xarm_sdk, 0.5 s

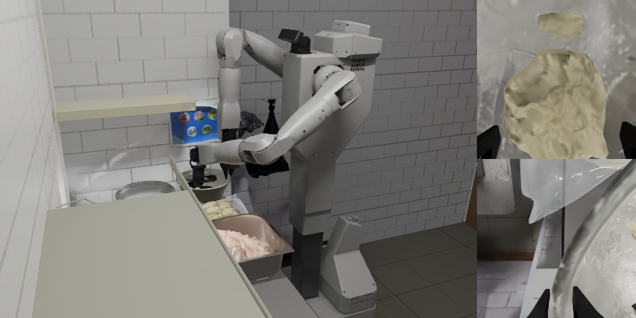R 402 -112 126, 0 -1 -100, 100 0 0, 17. L 565 -81 49, 10 19 -98, -46 88 13, 89. Camera 1023 1691 913, -33 -88 -34, -94 35 0
right.set_servo_cartesian([402.2, -111.8, 125.8, 180.0, 0.4, 89.8])
right.set_gripper_position(156)
left.set_servo_cartesian([564.7, -81.4, 49.2, 172.7, 9.9, -153.8])
left.set_gripper_position(840)

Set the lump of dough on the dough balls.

right.set_servo_cartesian([399.8, -111.6, 124.7, 180.4, 0.7, 89.8])
right.set_gripper_position(77)
left.set_servo_cartesian([563.2, -84.1, 37.1, 172.8, 10.6, -153.2])
